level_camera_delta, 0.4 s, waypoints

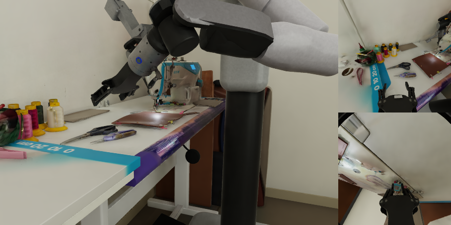R -49 201 1355, 43 89 16, -50 9 86, 24. L -142 90 663, -57 58 58, 70 -3 72, 70. Camera 224, 0 19 98, 100 0 0

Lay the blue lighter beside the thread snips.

R475463486500500500476
